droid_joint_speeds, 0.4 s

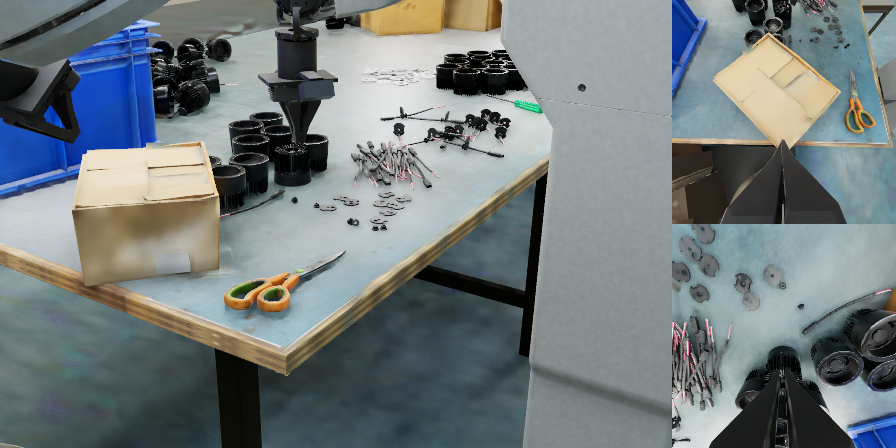R joints -51 -40 78 95 30 -2 79, 523 -104 83, -1 1 -100, 60 80 0, 6. L joints 31 63 -45 -93 20 12 67, 542 285 182, 2 -64 -77, -100 -4 0, 0. Camera -167 820 426, 52 -76 -39, -83 -56 0

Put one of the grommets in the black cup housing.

[0.05, 0.12, 0.07, 0.01, 0.10, -0.13, -0.04, 0.68, 0.00, 0.00, 0.00, 0.00, 0.00, 0.00, 0.00, 1.00]
